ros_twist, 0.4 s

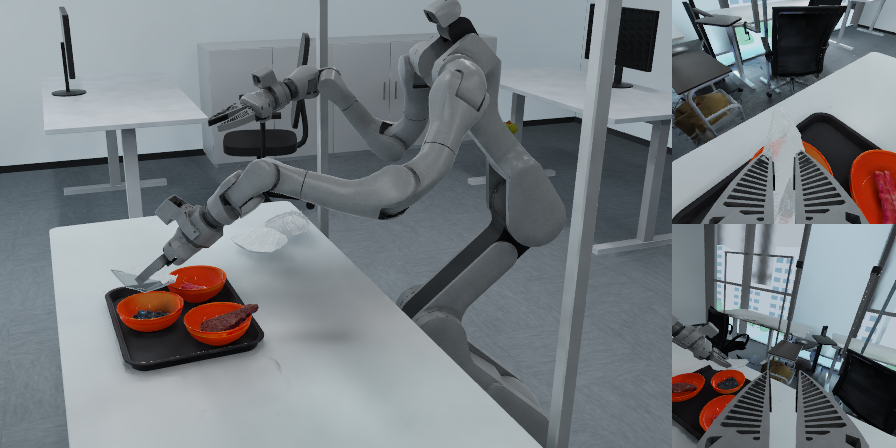R 577 -195 395, 79 57 -23, 61 -77 18, 35. L 751 219 138, 67 -32 -67, -43 -90 0, 26. Base. Camera 535 1901 864, -13 -93 -34, -99 13 0

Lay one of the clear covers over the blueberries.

right_twist: {linear: {x: -0.018, y: 0.030, z: 0.156}, angular: {x: 0.69, y: -0.28, z: -0.28}}
right_gripper: {position: 0.036}
left_twist: {linear: {x: 0.000, y: 0.000, z: 0.000}, angular: {x: 0.00, y: 0.00, z: 0.00}}
left_gripper: {position: 0.000}
cmd_vel: {linear: {x: 0.000, y: 0.000}, angular: {z: 0.000}}
